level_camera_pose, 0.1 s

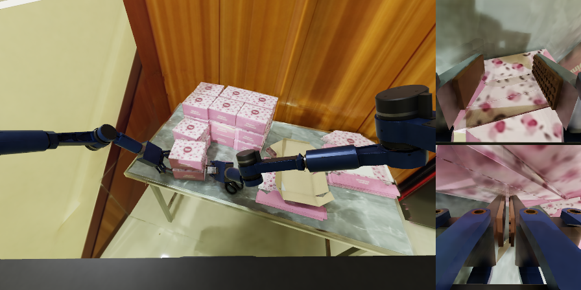R -43 719 529, -47 63 62, 6 -68 73, 3. L -214 727 540, 53 83 18, 7 -25 97, 49. Base. Camera 759, 0 73 68, 100 0 0
R489680382453563562506432573003 L446682385553583518507475597049 B500500500

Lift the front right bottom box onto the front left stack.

R489680382453563562506432573004 L447682385553583518507475597051
